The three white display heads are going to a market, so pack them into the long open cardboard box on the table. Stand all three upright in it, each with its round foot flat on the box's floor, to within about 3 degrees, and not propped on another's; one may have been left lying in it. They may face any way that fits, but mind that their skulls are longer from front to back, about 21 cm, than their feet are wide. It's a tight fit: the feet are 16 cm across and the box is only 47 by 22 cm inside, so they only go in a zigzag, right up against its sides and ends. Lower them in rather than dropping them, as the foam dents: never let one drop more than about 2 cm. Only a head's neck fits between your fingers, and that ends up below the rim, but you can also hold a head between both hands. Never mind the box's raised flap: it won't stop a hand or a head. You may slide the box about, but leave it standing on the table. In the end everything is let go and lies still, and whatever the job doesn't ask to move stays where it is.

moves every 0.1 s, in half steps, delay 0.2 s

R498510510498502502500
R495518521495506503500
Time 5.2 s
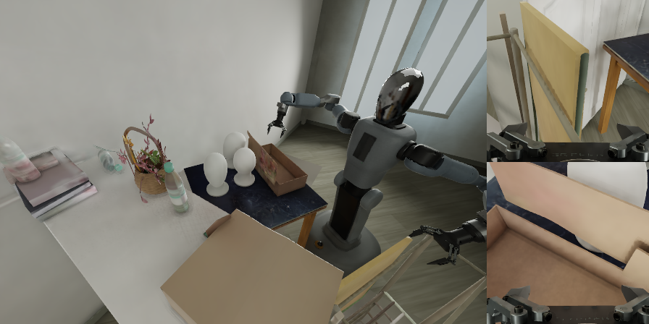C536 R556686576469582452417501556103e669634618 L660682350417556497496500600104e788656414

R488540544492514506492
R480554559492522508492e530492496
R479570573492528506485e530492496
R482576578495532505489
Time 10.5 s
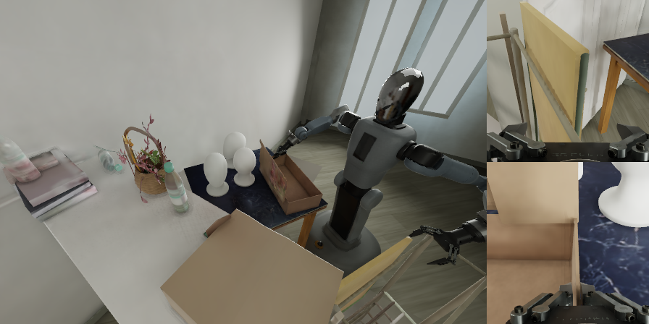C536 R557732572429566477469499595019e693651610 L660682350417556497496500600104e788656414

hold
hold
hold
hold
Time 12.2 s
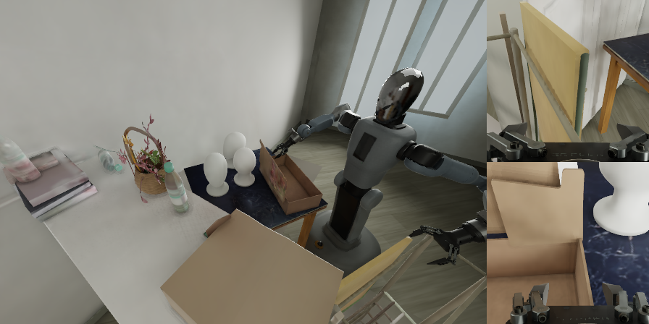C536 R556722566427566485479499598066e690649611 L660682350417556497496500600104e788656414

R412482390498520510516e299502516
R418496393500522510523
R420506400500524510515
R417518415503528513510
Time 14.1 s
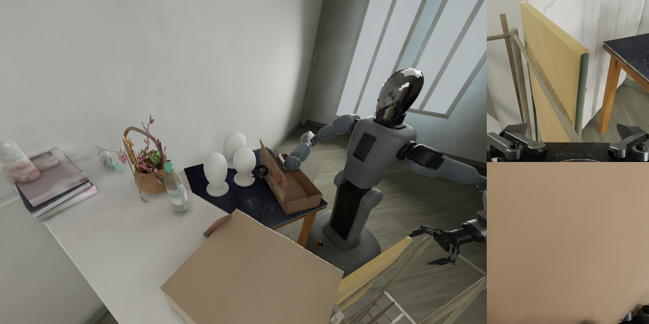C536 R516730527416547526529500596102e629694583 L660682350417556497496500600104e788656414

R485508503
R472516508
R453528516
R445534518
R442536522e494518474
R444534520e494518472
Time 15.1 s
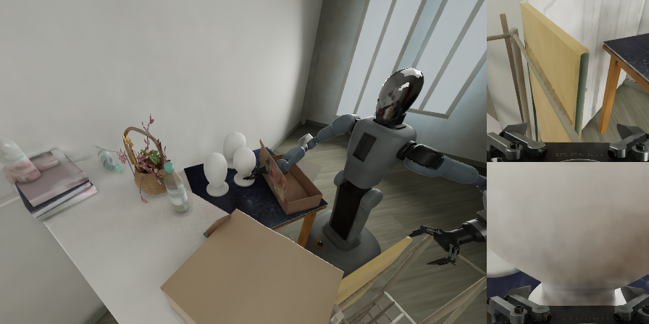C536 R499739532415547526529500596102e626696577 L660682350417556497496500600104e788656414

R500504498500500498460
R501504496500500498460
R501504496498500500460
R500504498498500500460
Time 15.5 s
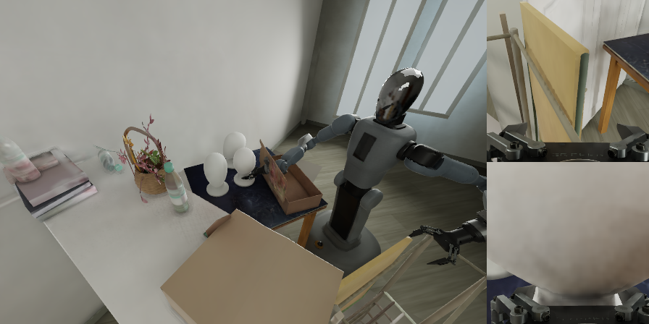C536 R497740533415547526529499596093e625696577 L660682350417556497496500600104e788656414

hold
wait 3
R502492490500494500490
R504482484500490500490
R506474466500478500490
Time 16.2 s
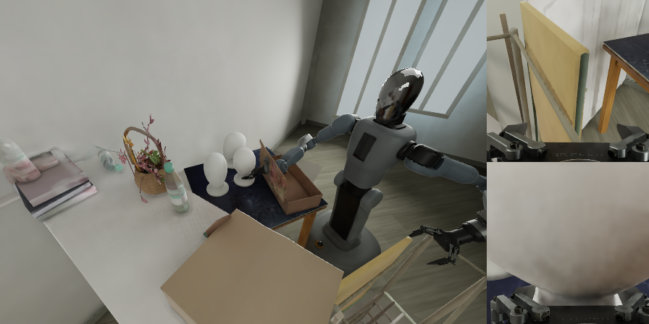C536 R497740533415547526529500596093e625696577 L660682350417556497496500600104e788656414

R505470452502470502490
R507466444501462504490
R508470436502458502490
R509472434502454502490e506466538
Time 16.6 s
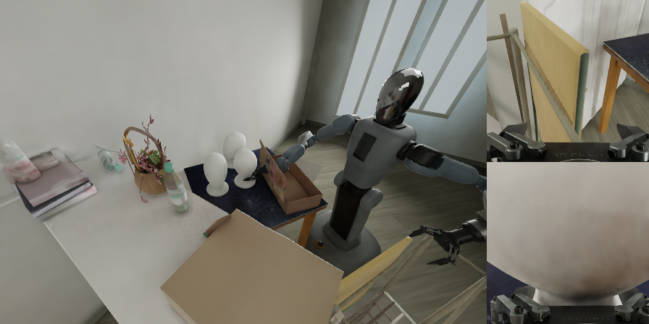C536 R499738525413548510511500599093e626692583 L660682350417556497496500600104e788656414

R508472428499452504490e505468534
R507474432501454504490
R505474431501454504490
R506480430501452504490
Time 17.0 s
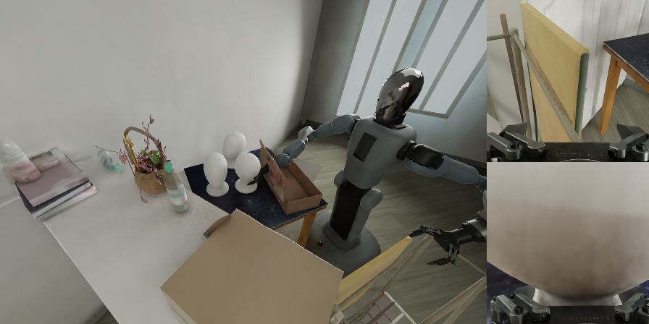C536 R502736509415549480477501597093e626685590 L660682350417556497496500600104e788656414

R503482433501452504490
R501488434501452504490
R499490434501454504490e473498484
R498494438501456506490e469508473
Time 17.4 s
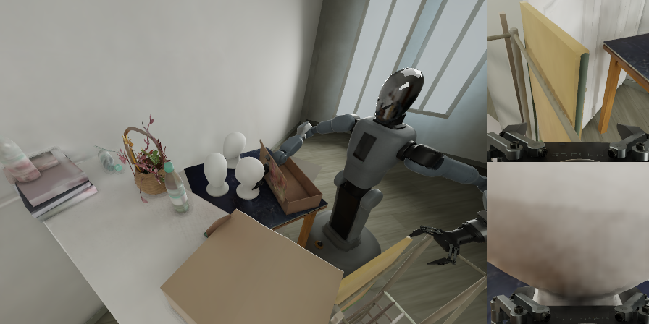C536 R506735491431548447440502580093e622679592 L660682350417556497496500600104e788656414

R499498434499456504490
R497500440499458504490
R493496441499460504490
R493502449501466504490
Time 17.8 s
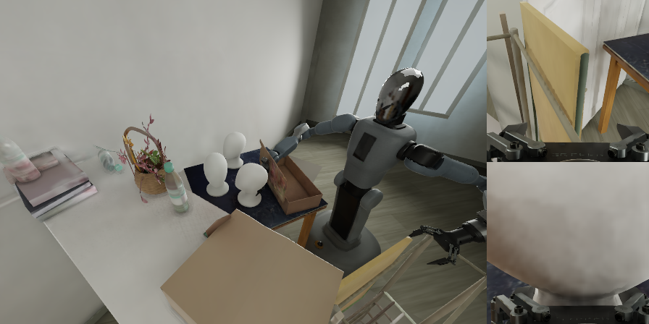C536 R509737478449548428419501558093e616680587 L660682350417556497496500600104e788656414

R489504457501470504490
R490508473499480504490
R485508486499492504490e486514470
R490508498e497512485
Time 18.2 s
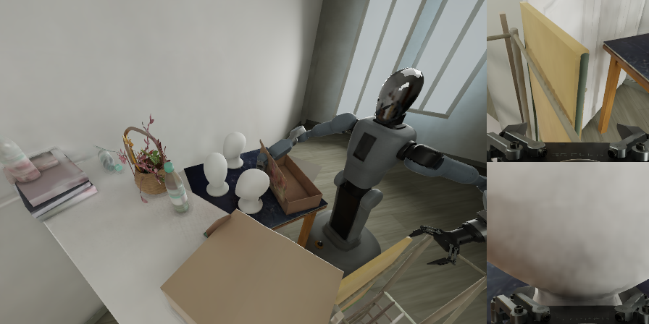C536 R511739467469548418407501536093e608681578 L660682350417556497496500600104e788656414

R494504501
R497504505
R497504505
R497504505
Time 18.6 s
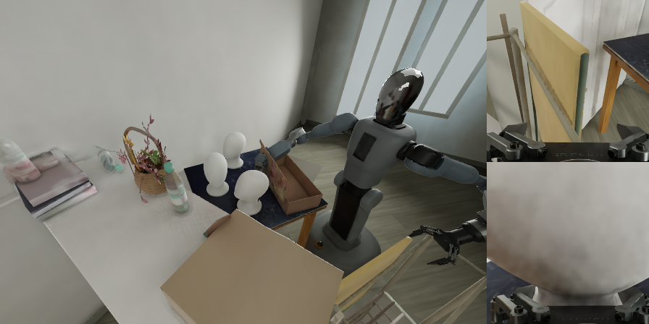C536 R510740466470547417406500534093e606682575 L660682350417556497496500600104e788656414

R497502505
R497502503
R497502503
R497502503
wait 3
R500502502500500500514
R500500502500500500511
R500500502500500500510
R503494497
R509486506
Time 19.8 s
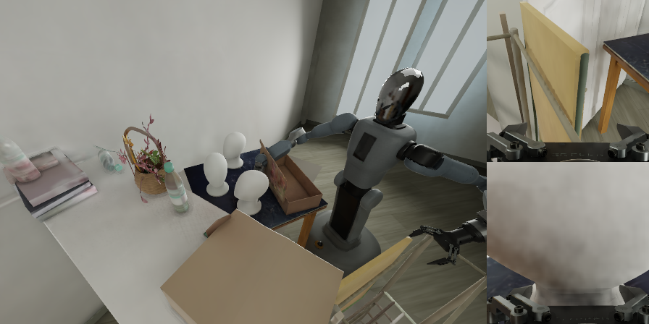C536 R509741467470547417406500534100e607682575 L660682350417556497496500600104e788656414

R512480521
R510474545500502500500
R511470558502504500500
R502478574504512499500
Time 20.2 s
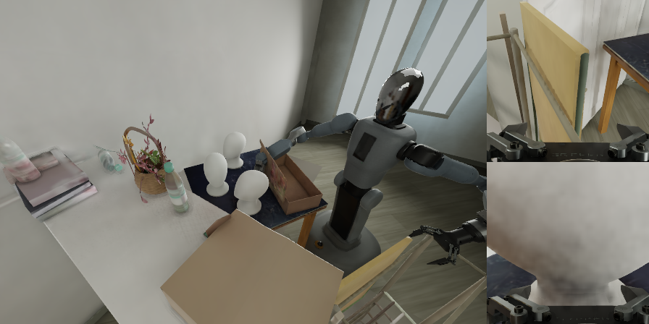C536 R510739471469547417406500535102e608681579 L660682350417556497496500600104e788656414

R492484580507518497500
R475490584507526495500
R459490583505534497500e533498528
R443488563500540500500e529520509
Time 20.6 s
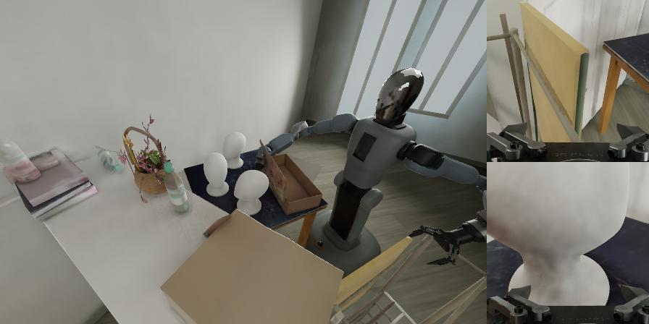C536 R508735487461551424411499545102e613676588 L660682350417556497496500600104e788656414

R434486545495544503500
R430482529493544505500
R428484529492546506500
R428486527492546508500
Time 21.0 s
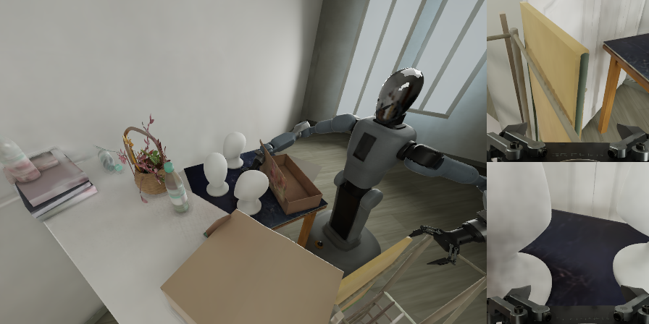C536 R495733501439551439429499570102e618678590 L660682350417556497496500600104e788656414

R430492527492546506500
R430494527492548508500
R429492525493548513500e493562421
R443496516495540513500e493554423
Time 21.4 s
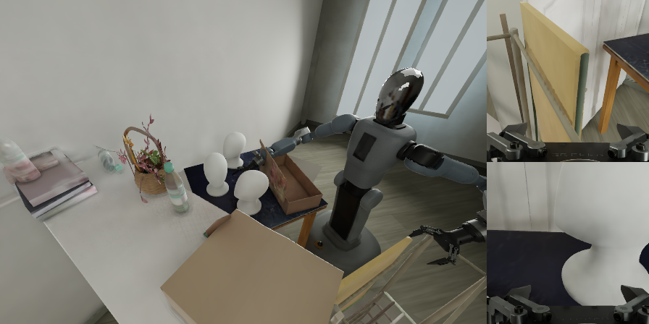C536 R480732509419546462457499590102e618687582 L660682350417556497496500600104e788656414

R454500512493532513500
R466500513495522511500
R477504509498514508500
R488500506499508504500
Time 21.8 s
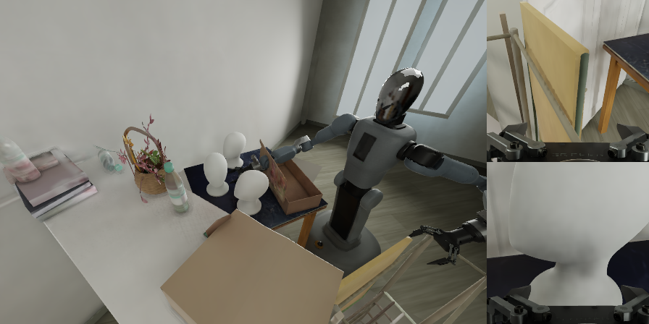C536 R470732512408537484482499598102e617697569 L660682350417556497496500600104e788656414

R497500497
R499496496
R497494497
R497494497
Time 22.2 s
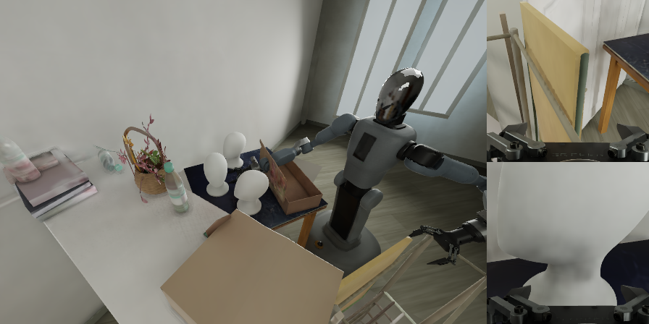C536 R468733514407535489488499599102e617698566 L660682350417556497496500600104e788656414

R498496498
hold
hold
R484504496
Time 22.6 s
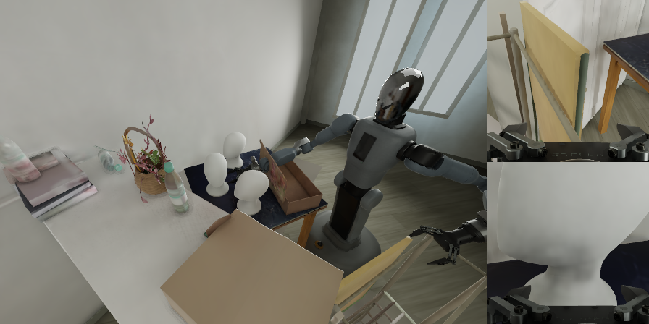C536 R467732514407534489488499599102e616698565 L660682350417556497496500600104e788656414

R469510493
R448518494
R435524496
R433526499
R436528500
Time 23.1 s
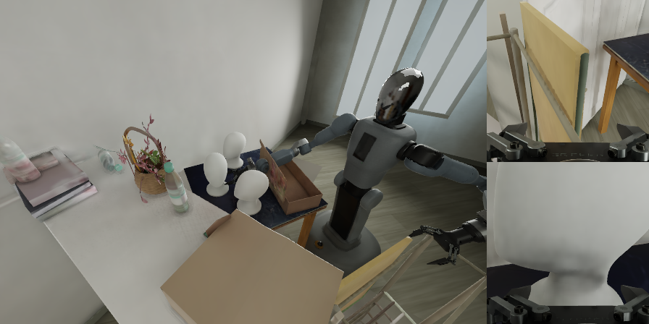C536 R460734511407534488487500599102e611697560 L660682350417556497496500600104e788656414

R452524502
R466520505
R482512506500500498460
R493504505500500498460
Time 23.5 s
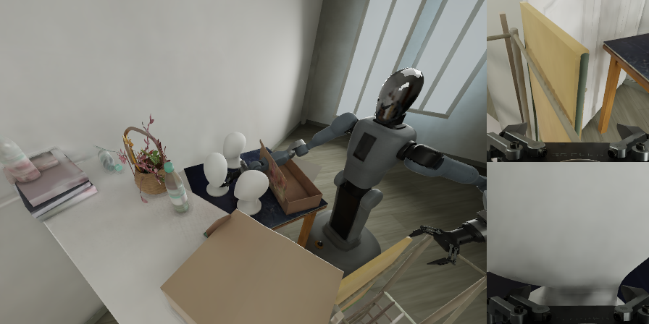C536 R449738510407534488487500599102e603693550 L660682350417556497496500600104e788656414

R500502502500500500460
R500502502500500500460
R500502502500500500460
R500502500500500500460
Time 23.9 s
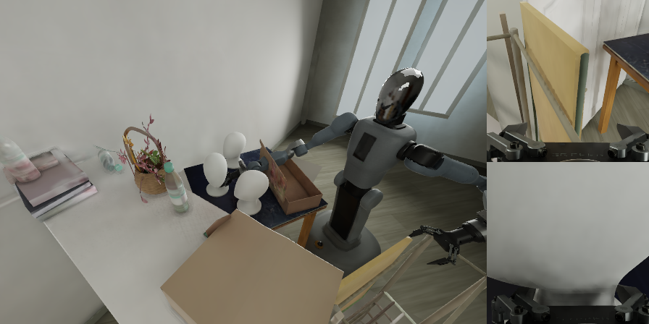C536 R447739510407534488487500599092e601692548 L660682350417556497496500600104e788656414

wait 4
R504484501
R508468502500498500490
R530446503500488502490
R551426503499478504490
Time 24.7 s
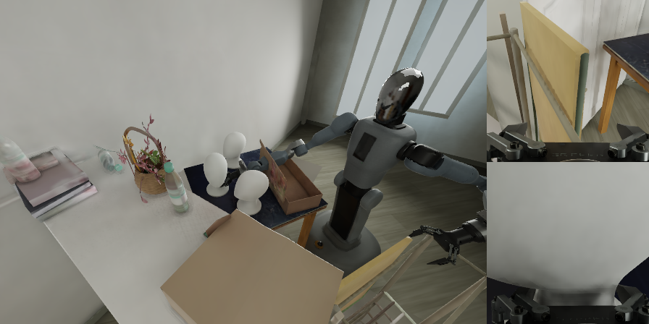C536 R448739511407535488487500599092e602692550 L660682350417556497496500600104e788656414

R573420502499470506490
R585424497499464506490
R591432496499464504490
R592434500499464504490e559474593
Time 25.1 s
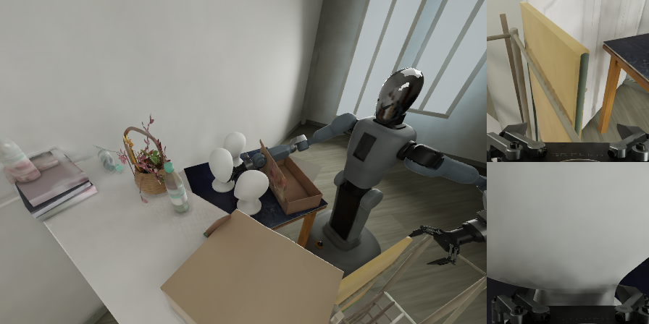C536 R463729513412536470468500595092e612691570 L660682350417556497496500600104e788656414

R595436499499464504490e559468585
R594440501499466504490
R596442501499466504490
R597442497499464504490
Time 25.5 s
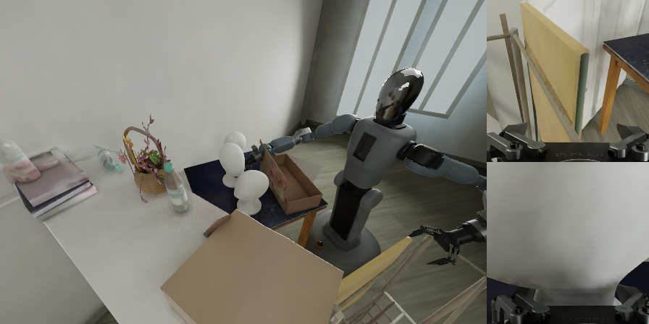C536 R479721514420536452448500586092e622685587 L660682350417556497496500600104e788656414

R597448497499464504490
R597450495499466504490e541442552
R601456490499468504490e539446544
R602456484499466504490
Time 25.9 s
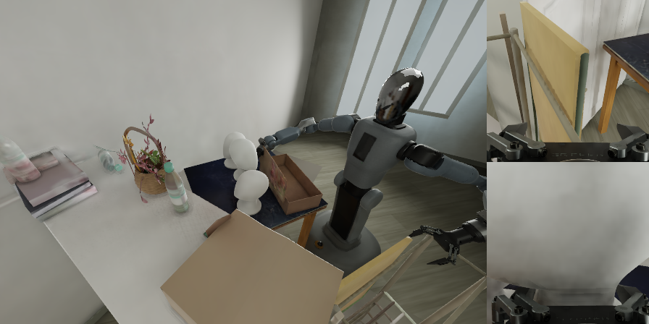C536 R499713514435536433429500570092e630672601 L660682350417556497496500600104e788656414

R602460476500466502490
R601464472500468502490
R603468462498466502490
R602472458498466502490e522484511
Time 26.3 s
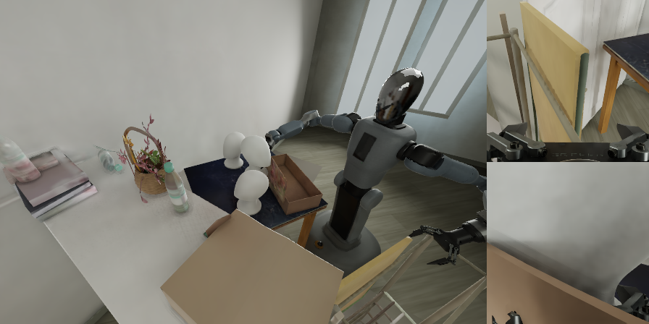C536 R520707512452535420415500552092e637661609 L660682350417556497496500600104e788656414

R599474453500468502490e519494506
R598476448497468503490
R599482443497468503490
R598486440498470502490
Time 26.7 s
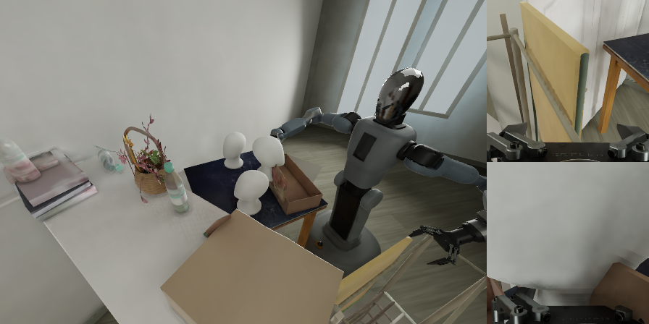C536 R540703504471535411405501531092e640657611 L660682350417556497496500600104e788656414

R597490434500468502490
R596494430500468502490
R592500429498470502490
R591504426497470503490
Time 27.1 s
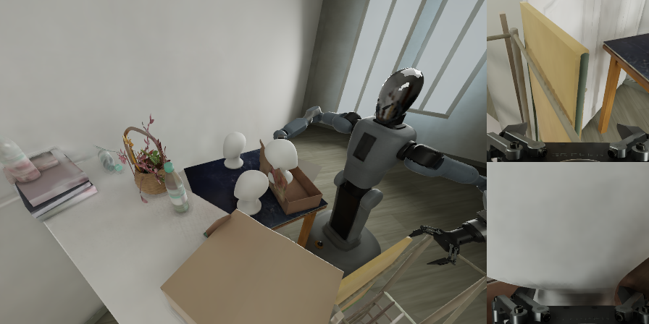C536 R560703493491535407401501510092e640655612 L660682350417556497496500600104e788656414

R576508435497474503490
R565504441498478502490
R545502457498486502490
R530496468496490501490
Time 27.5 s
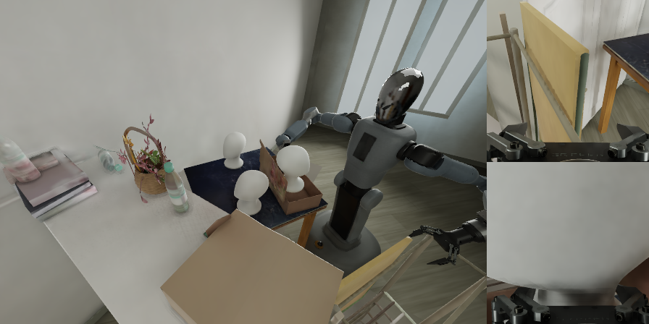C536 R576707481508536407400501492092e635657610 L660682350417556497496500600104e788656414

R514494483498494502490
R504492493
R499490496
R501492496
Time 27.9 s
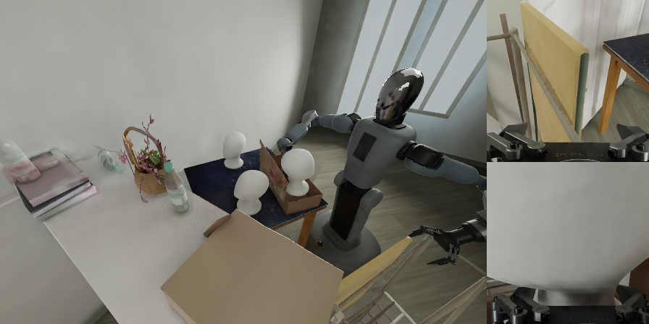C536 R581708476514535407401501486092e634662608 L660682350417556497496500600104e788656414

R501492496
R501492496
R501492496
R500494498
R500496498
hold
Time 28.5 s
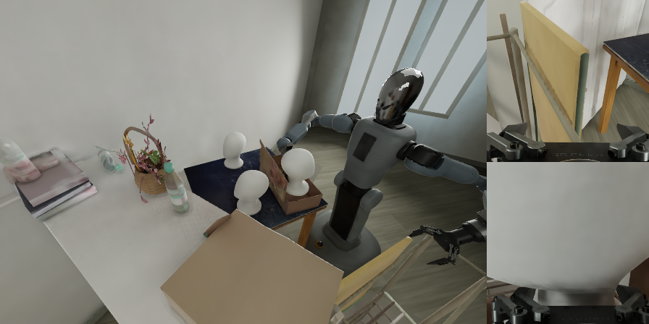C536 R581708476514535407401500485092e634662608 L660682350417556497496500600104e788656414

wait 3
R500516500
R500534500
R502554502
R500562502
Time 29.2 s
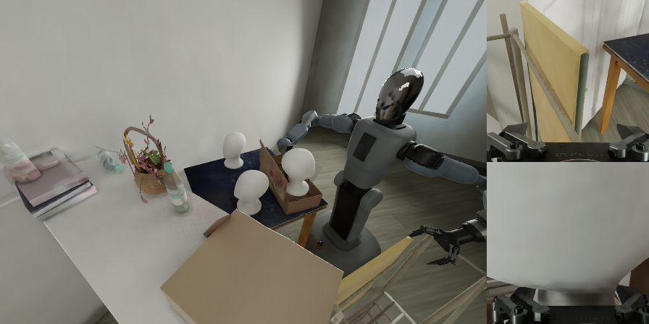C536 R581709475514534407401499485092e634663607 L660682350417556497496500600104e788656414

R500564502
R499564504
R500564502
R498564500e515546479
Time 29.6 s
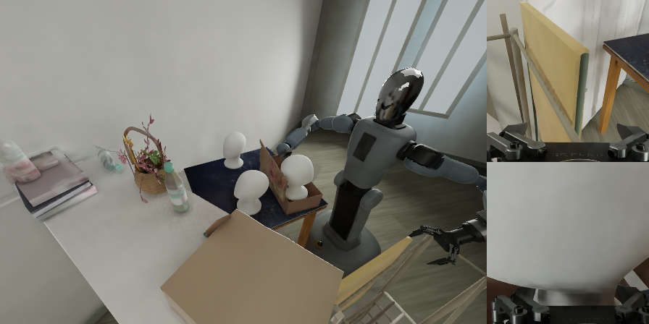C536 R582720475514534407401499485092e635670604 L660682350417556497496500600104e788656414

R495562493e512552472
R491558486
R491548486
R492540488
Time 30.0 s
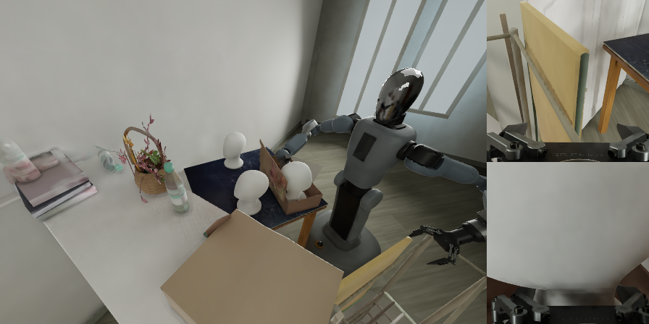C536 R581732474514534407401499485092e637679600 L660682350417556497496500600104e788656414

R497524493
R500510498
hold
hold
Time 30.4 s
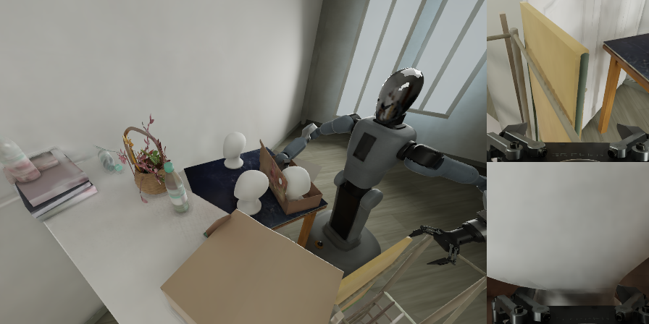C536 R580738472514534407401500485092e636684596 L660682350417556497496500600104e788656414

R502504500
R502504500
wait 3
R500502502500502500514
R500500502500502500506
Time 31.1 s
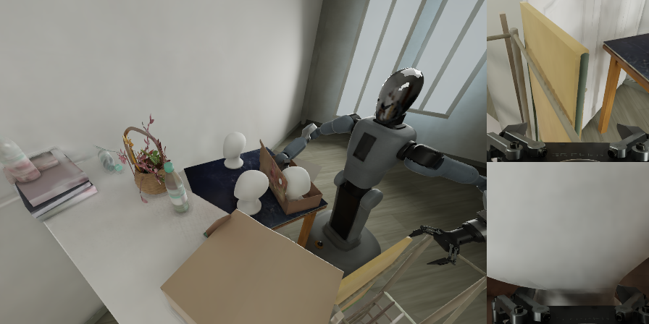C536 R580738472514535407401500485092e636684596 L660682350417556497496500600104e788656414

R500500502500500500505
R502504502
R498498516
R495492530
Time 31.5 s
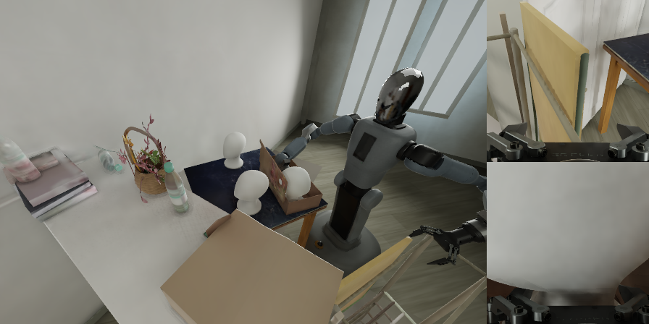C536 R580738472513534407401499486098e636683597 L660682350417556497496500600104e788656414

R494486546
R494484552502502500500
R494480562504504501500
R495476567504506499500
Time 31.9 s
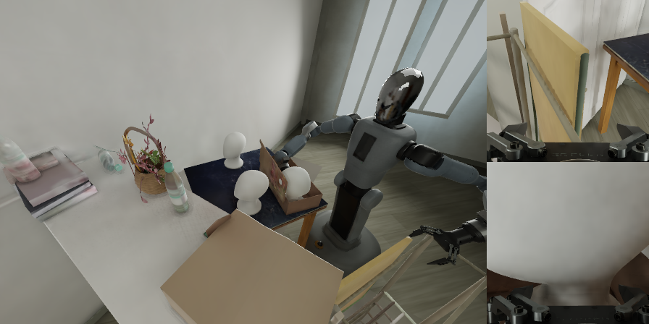C536 R579735478513534407401499486098e637679600 L660682350417556497496500600104e788656414

R488466581506510499505e525426545
R483458593508514500505e528406549
R467452574510516502500
R457454552510516500500
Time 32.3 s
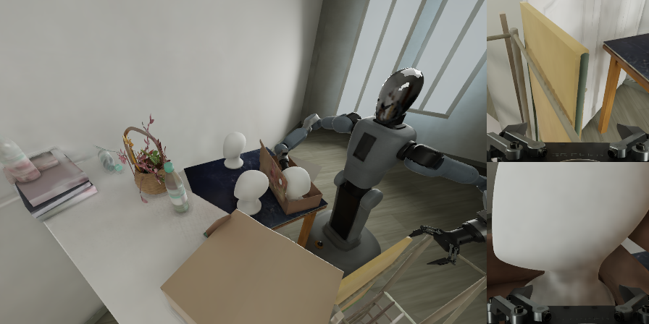C536 R576729493507537407400500492100e640667608 L660682350417556497496500600104e788656414

R431454517508518500500
R407458493508520500500
R389470475506520501500
R380488471506520501500
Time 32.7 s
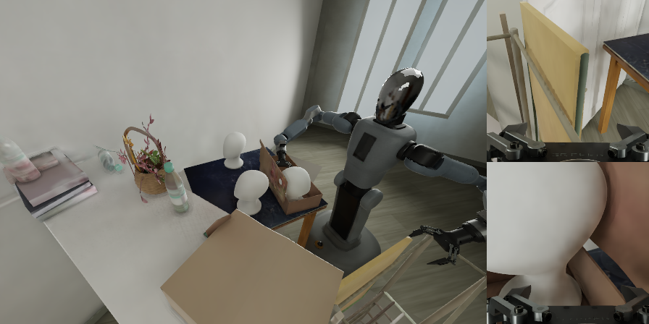C536 R564720502495543410400500505102e639655612 L660682350417556497496500600104e788656414

R377510466504522499500
R375520461504522501500e457606437
R385534455502522500500e459602429
R390534450500524500500
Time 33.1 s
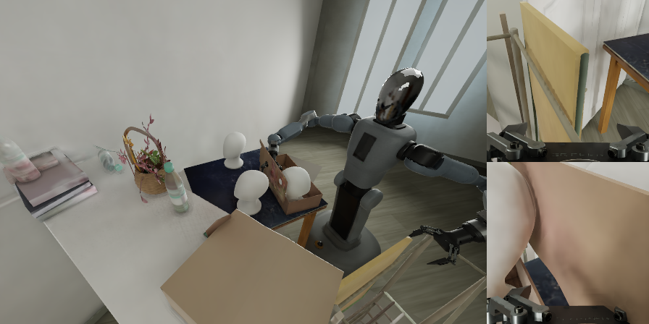C536 R541720495482547414402500520102e630664605 L660682350417556497496500600104e788656414

R412538455500520500500
R429534459498516500500
R453528473498512500500
R467520482500508500500
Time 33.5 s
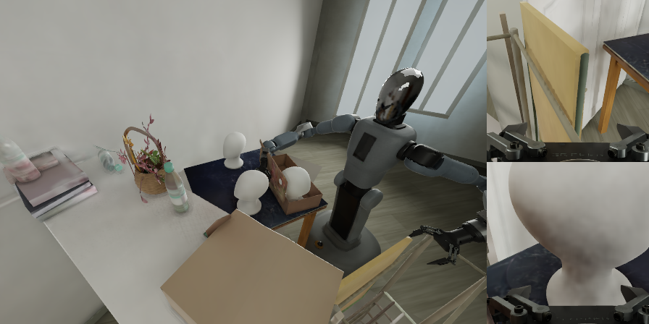C536 R521727486470547417406499534102e623680592 L660682350417556497496500600104e788656414

R483510494
R494502499
hold
Re503508495
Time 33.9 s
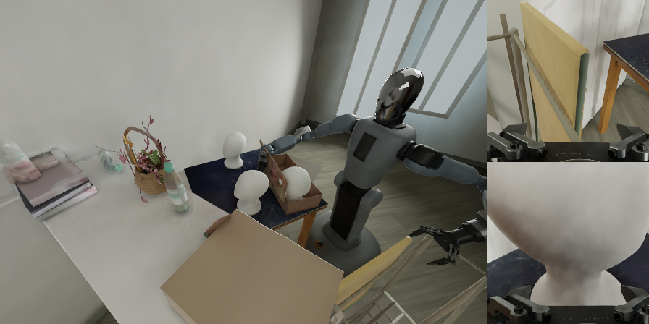C536 R516730482466547418407500538102e620684587 L660682350417556497496500600104e788656414

Re503508495
hold
R502504500
hold
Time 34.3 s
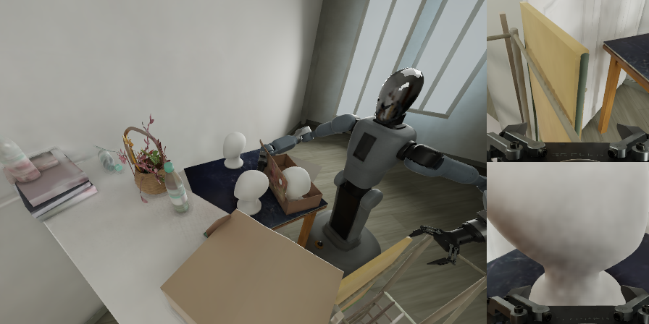C536 R516729482466547419408499538102e620685586 L660682350417556497496500600104e788656414

R495510487
R490516473
R482524453
R474530445500498500500
R474530443
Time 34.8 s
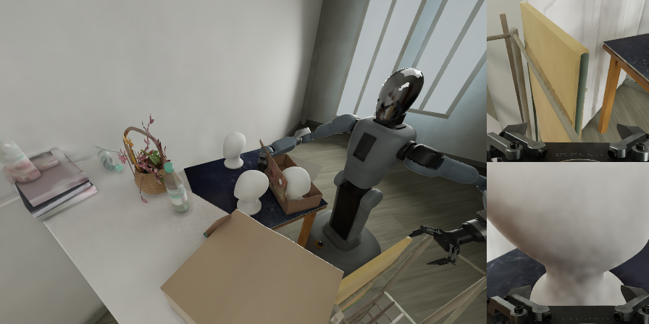C536 R515732479467547419407500538102e619687583 L660682350417556497496500600104e788656414

R473528449
R478522460
R484516470
R489506487500502502460
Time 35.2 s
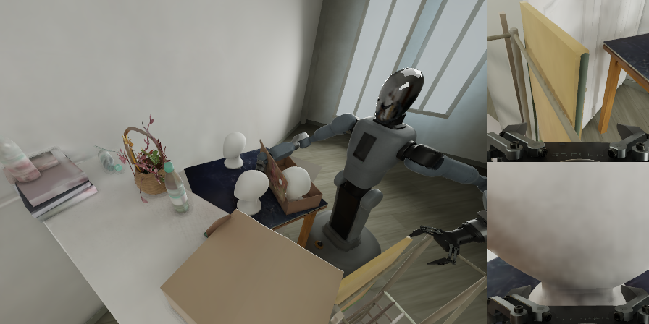C536 R511738468468547418407500537102e614691573 L660682350417556497496500600104e788656414

R493500496500502502460
R498500502500500500460
R498500500500500500460
R498500500500500500460
